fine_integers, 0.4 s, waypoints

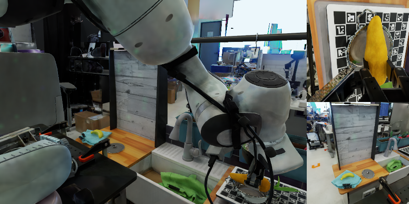R 563 -522 101, 42 3 -91, 91 4 42, 27. Camera 23 -598 459, 74 62 -26, 64 -77 0
56308,-52225,10081,19445,20264,4588,2704

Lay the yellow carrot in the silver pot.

56851,-52820,9441,19491,20022,4637,13
